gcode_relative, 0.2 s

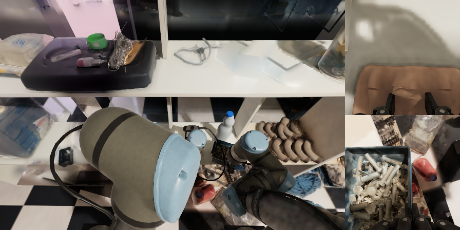R 332 -269 115, 11 -5 -99, -93 35 -12, 4. L 455 -90 28, 34 0 -94, 0 -100 0, 42. Camera 58 3 868, 60 1 -80, 1 -100 0

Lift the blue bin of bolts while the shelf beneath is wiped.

T1 G91 G1 X0.0 Y0.0 Z0.0 A0.0 B0.0 C0.0 S0.1
T2 G91 G1 X-4.0 Y8.6 Z0.2 A0.0 B0.0 C0.0 S0.9
